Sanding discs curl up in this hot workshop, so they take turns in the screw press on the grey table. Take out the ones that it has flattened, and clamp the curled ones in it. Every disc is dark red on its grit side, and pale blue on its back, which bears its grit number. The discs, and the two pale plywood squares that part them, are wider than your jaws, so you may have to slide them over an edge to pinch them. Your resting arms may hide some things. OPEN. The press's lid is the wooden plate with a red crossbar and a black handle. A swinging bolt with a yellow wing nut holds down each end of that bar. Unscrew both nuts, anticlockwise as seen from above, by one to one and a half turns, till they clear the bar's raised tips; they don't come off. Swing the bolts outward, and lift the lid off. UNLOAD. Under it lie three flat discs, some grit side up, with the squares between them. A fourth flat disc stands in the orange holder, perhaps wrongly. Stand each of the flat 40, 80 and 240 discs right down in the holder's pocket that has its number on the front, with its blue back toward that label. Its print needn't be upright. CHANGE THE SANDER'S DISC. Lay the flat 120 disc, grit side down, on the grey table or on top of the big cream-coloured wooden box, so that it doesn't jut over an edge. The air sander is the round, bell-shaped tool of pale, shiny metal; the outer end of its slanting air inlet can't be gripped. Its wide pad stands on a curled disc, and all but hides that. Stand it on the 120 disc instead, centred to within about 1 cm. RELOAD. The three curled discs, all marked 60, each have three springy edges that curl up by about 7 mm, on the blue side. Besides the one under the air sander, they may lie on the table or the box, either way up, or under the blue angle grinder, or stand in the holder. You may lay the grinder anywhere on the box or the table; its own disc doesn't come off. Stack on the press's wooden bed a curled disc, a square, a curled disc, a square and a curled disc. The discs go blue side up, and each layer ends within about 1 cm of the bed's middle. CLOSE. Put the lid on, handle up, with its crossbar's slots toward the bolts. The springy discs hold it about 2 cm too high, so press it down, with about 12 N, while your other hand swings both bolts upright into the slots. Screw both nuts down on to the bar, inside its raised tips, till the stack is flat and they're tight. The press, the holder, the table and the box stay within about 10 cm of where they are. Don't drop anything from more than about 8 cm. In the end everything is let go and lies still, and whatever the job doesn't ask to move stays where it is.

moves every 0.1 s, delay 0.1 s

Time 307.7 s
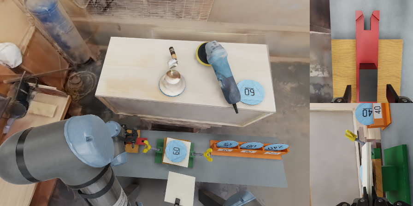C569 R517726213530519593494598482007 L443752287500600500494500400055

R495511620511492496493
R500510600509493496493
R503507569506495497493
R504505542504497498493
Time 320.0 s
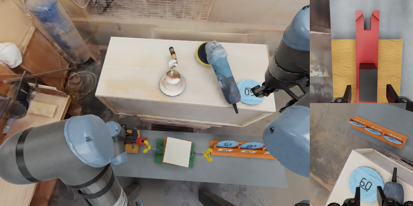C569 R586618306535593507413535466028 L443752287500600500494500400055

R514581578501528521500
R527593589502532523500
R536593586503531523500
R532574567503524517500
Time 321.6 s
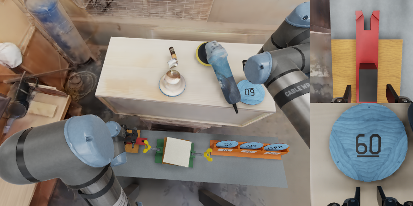C569 R597656342504600502401504509028 L443752287500600500494500400055

hold
R500502499500500500538
R500505499500500500538
R500506499500500500538
R500507499500500500538
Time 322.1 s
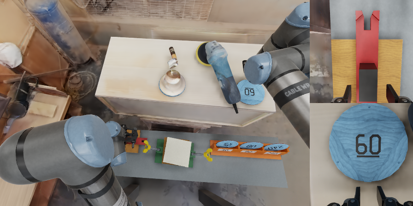C569 R597656342504600502401504510038 L443752287500600500494500400055

R500509500500500500528
R500511500500500500512
R500512500
R500513500
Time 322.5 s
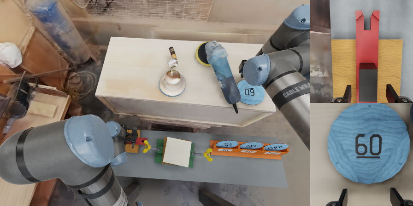C569 R597658342504600502401504510066 L443752287500600500494500400055

R500511500
R500508500
R500506493
R501504487
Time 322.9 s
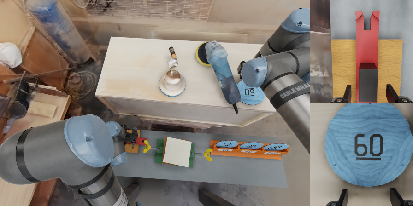C569 R597660342504600502401504510066 L443752287500600500494500400055

R501502488
R502499484
R503499482
R504499482
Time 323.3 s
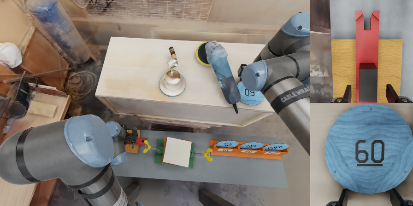C569 R597661339504600502401504510066 L443752287500600500494500400055

R505499480
R505499479
R506499478
R506499478
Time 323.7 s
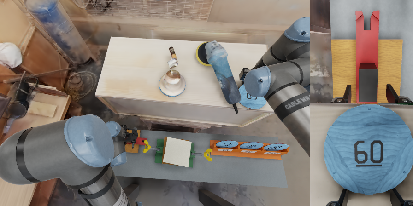C569 R598662334504600502401504510066 L443752287500600500494500400055

R507499478
R507499479
R506499483
R505499485
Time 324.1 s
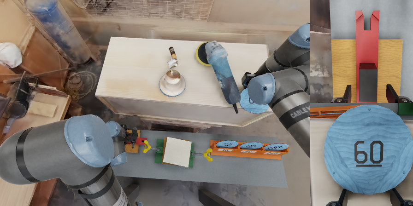C569 R600661329504600502401504510066 L443752287500600500494500400055

R504499487
R503499491
R502499494
R501493498
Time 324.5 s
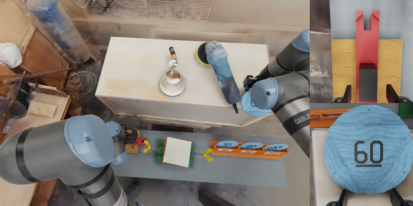C569 R601661326504600502401504510066 L443752287500600500494500400055

R501488500
R501482502
R501477504
R501480504
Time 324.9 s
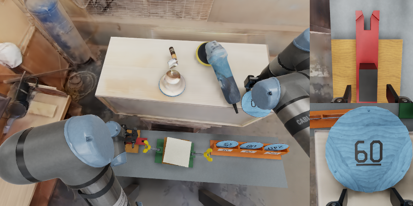C569 R601660326504600502401504510066 L443752287500600500494500400055

R501481503501500500462
R501483503501500500462
R501487502500500500462
R501490501
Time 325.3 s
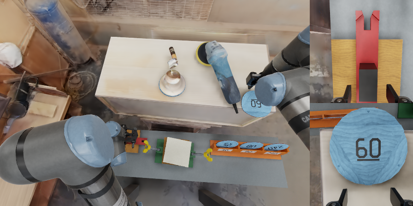C569 R601656327504600502401504510061 L443752287500600500494500400055

R501493501500500500472
R500496500500500500488
R500497500
hold
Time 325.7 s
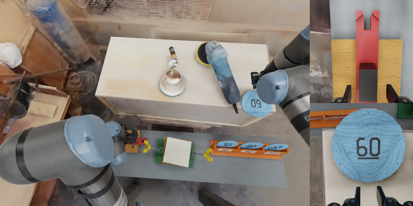C569 R601654327504600502401504510028 L443752287500600500494500400055

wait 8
R499499495501497498500
R495493483504490493500
R492485465509480485500
R490478447514469476500
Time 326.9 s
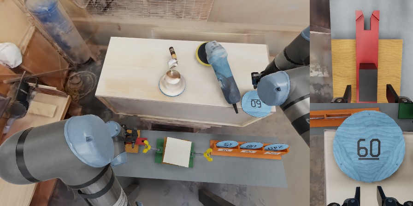C569 R601652326506600503400506507028 L443752287500600500494500400055

R493472433519460469500
R499471426523455464500
R506473427525453462500
R512478435526456463500
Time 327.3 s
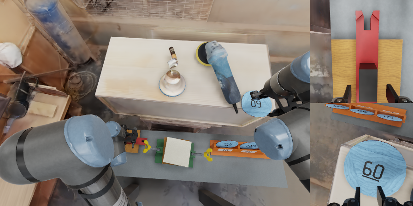C569 R599646311525594522407529480028 L443752287500600500494500400055

R514485448524462467500
R513491463519472475500
R509496477513482483500
R506499487507490490500
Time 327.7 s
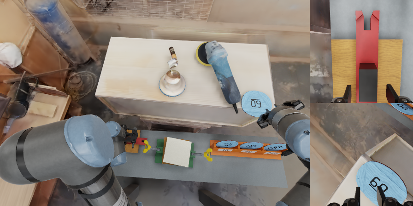C569 R601641297537578550429558461028 L443752287500600500494500400055

R503500493504495495500
R501501497501497498500
hold
hold
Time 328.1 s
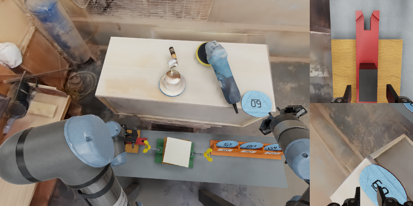C569 R602641295538574556435564460028 L443752287500600500494500400055

hold
R498505500501499498500
R494515501503495492500
R487527502506489485500
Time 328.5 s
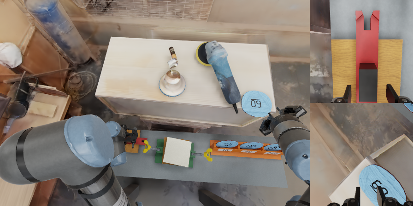C569 R602641295538573556436565459028 L443752287500600500494500400055

R481539502510483477500
R476546500514477471500
R475547496518474467500
R476542493520473467500
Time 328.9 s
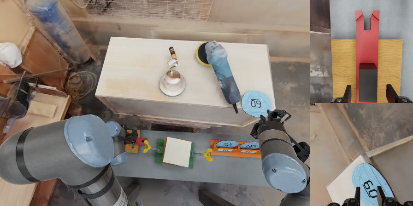C569 R598650295542562566453577457028 L443752287500600500494500400055

R480533491520475471500
R485523491516480477500
R490513493511487485500
R495507496507492491500
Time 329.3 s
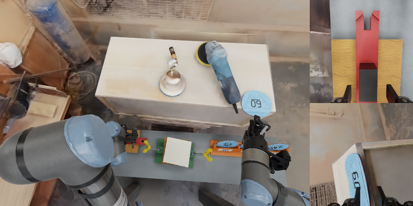C569 R593659293539540583483591464028 L443752287500600500494500400055

R497503498504496496500
R499501499502498498500
hold
hold
